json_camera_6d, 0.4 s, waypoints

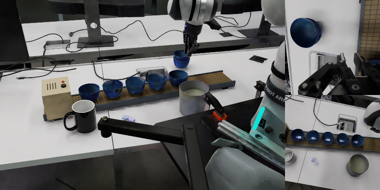R 212 -197 1280, -6 73 69, 27 67 -69, 25. Camera 667, 0 -84 -54
{"arm": {"position": [0.212, -0.197, 1.280], "rotation": [0.961, -0.145, 0.235, 0.270, 0.673, -0.689], "gripper": 0.025}}

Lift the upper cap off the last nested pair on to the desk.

{"arm": {"position": [0.219, -0.217, 1.350], "rotation": [0.952, -0.166, 0.256, 0.299, 0.682, -0.668], "gripper": 0.025}}
